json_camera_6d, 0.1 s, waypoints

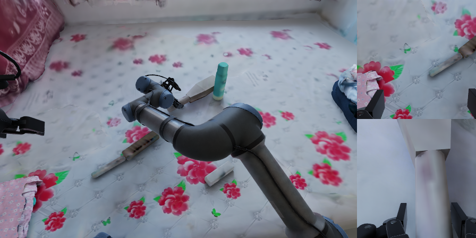R 3 -89 1183, 55 23 81, 57 61 -56, 50. L -401 37 538, -7 25 97, 99 -7 9, 87. Camera 841, 2 -68 -74
{"right": {"position": [0.003, -0.089, 1.183], "rotation": [0.618, -0.760, -0.202, 0.566, 0.608, -0.556], "gripper": 0.050}, "left": {"position": [-0.401, 0.037, 0.538], "rotation": [-0.089, -0.966, 0.244, 0.994, -0.069, 0.088], "gripper": 0.087}}

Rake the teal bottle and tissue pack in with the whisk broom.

{"right": {"position": [0.022, -0.080, 1.172], "rotation": [0.638, -0.737, -0.225, 0.527, 0.630, -0.571], "gripper": 0.009}, "left": {"position": [-0.401, 0.037, 0.538], "rotation": [-0.089, -0.966, 0.244, 0.994, -0.069, 0.088], "gripper": 0.087}}
